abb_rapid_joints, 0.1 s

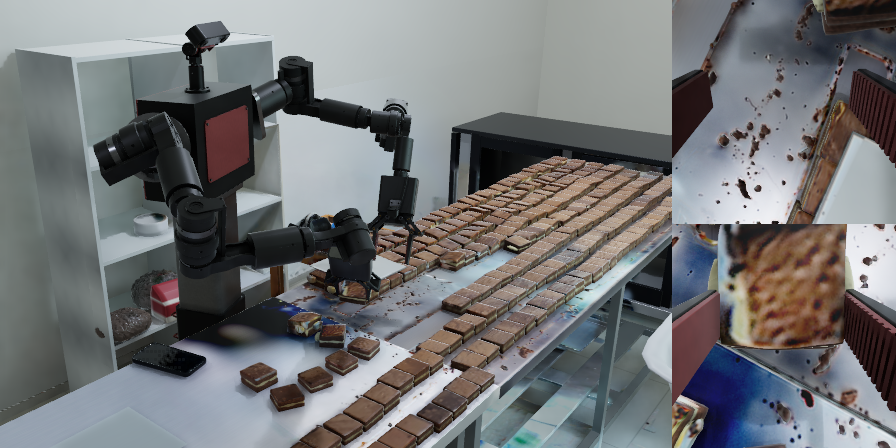R joints -59 40 66 -92 104 74 -59, 427 -149 77, -16 62 -77, 98 15 -9, 64. L joints 6 71 -23 -74 -87 65 11, 485 -35 127, 3 -46 -89, -100 -7 0, 79. Camera 940 -1674 846, -32 88 -34, 94 34 0
T_ROB_R: MoveAbsJ [-59.3,40.2,66.1,-91.9,104.3,74.2,-59.5], vmax, fine, tool0;
T_ROB_R: g_MoveTo 64.5;
T_ROB_L: MoveAbsJ [6.4,71.2,-22.9,-74.1,-86.9,64.5,11.0], vmax, fine, tool0;
T_ROB_L: g_MoveTo 78.8;

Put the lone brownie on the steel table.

T_ROB_R: MoveAbsJ [-71.2,37.4,77.8,-95.6,106.2,77.9,-64.7], vmax, fine, tool0;
T_ROB_R: g_MoveTo 62.8;
T_ROB_L: g_MoveTo 80.3;
